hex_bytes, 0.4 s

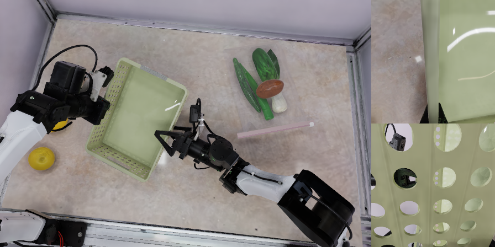R -48 782 238, -88 4 47, 26 87 43, 84. L -218 763 308, 34 87 35, 85 -12 -51, 5. Camera 920, 1 95 32, 100 -1 0

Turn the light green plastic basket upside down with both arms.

8D47877F37EB8154E03288938147867ECB2685BFFF
